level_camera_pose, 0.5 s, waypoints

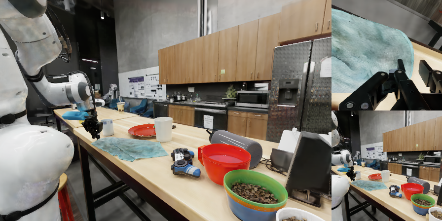R -396 254 772, 7 98 16, -92 0 39, 30. Camera 282, -1 16 99, 100 4 0
R401563443507598516408500539030

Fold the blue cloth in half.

R401567443507598516408500539000
